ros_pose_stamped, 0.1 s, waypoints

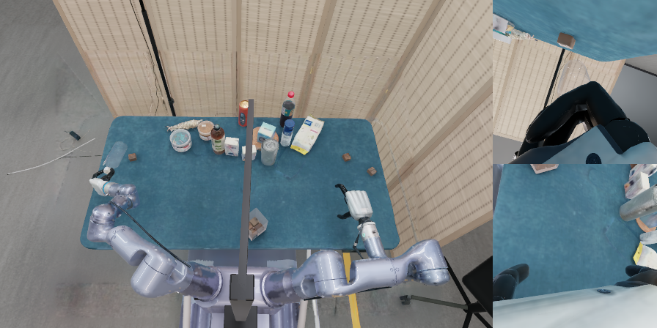R 327 -359 215, 31 53 -79, 90 11 43, 102, tips -16 72 136, -21 161 137, -27 79 86, -39 82 70, -56 79 65. L 474 617 110, 99 0 -15, -5 94 -33, 31, tips 8 97 112, 28 126 138, 30 80 88, 41 82 68, 57 79 64. Camera -136 0 1289, 50 0 -87, 4 -100 2
right_pose: {position: {x: 0.3267, y: -0.3589, z: 0.2154}, orientation: {x: -0.582, y: -0.745, z: -0.323, w: 0.043}}
right_gripper: {position: 0.1020}
right_thumb: {thumb_x: -0.0155, thumb_y: 0.0718, thumb_z: 0.1356}
right_index: {index_x: -0.0210, index_y: 0.1606, index_z: 0.1367}
right_middle: {middle_x: -0.0269, middle_y: 0.0789, middle_z: 0.0865}
right_ring: {ring_x: -0.0393, ring_y: 0.0823, ring_z: 0.0704}
right_little: {little_x: -0.0559, little_y: 0.0786, little_z: 0.0646}
left_pose: {position: {x: 0.4737, y: 0.6166, z: 0.1101}, orientation: {x: -0.129, y: 0.748, z: -0.111, w: 0.642}}
left_gripper: {position: 0.0308}
left_thumb: {thumb_x: 0.0084, thumb_y: 0.0968, thumb_z: 0.1124}
left_index: {index_x: 0.0276, index_y: 0.1260, index_z: 0.1384}
left_middle: {middle_x: 0.0303, middle_y: 0.0798, middle_z: 0.0878}
left_ring: {ring_x: 0.0407, ring_y: 0.0824, ring_z: 0.0681}
left_little: {little_x: 0.0575, little_y: 0.0788, little_z: 0.0642}

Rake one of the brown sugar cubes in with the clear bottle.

left_pose: {position: {x: 0.4760, y: 0.6178, z: 0.1070}, orientation: {x: -0.156, y: 0.743, z: -0.113, w: 0.641}}
left_gripper: {position: 0.0000}
left_thumb: {thumb_x: 0.0085, thumb_y: 0.0968, thumb_z: 0.1124}
left_index: {index_x: 0.0275, index_y: 0.1259, index_z: 0.1384}
